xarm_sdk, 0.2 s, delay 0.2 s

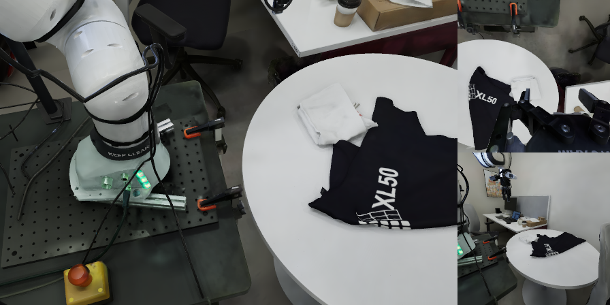R -174 341 416, -12 2 -99, -99 -2 12, 88. Camera 528 87 920, -55 13 -82, 23 97 0
arm.set_servo_cartesian([-174.2, 341.3, 416.1, 173.0, 1.4, -89.3])
arm.set_gripper_position(850)

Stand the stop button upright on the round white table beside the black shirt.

arm.set_servo_cartesian([12.1, 363.6, 401.1, 175.2, -2.1, -113.2])
